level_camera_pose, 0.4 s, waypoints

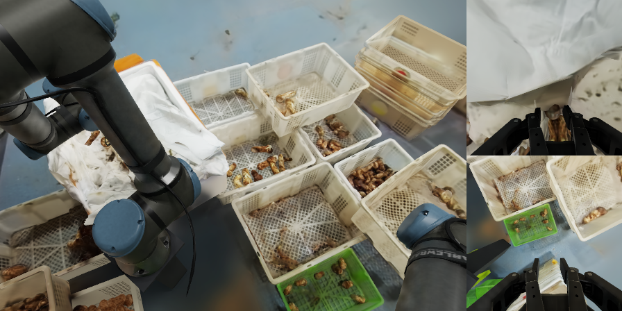R 466 679 80, 0 100 0, 100 0 8, 40. L -444 856 631, 18 97 18, 50 7 -86, 40. Camera 1250, 0 85 52, 100 0 0
R616670270500600500600500508040 L389714408518597518550507414040

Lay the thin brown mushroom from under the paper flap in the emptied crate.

L389714408518597518550507413020
